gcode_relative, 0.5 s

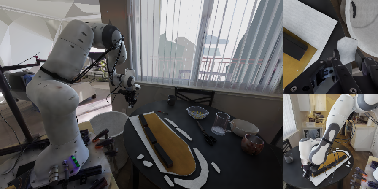R 506 331 110, 0 3 -100, -28 96 3, 32. Camera 57 -507 627, 52 76 -39, 83 -56 0

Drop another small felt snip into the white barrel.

G91 G1 X-63.4 Y120.5 Z0.2 A0.1 B0.0 C-0.1 S0.4
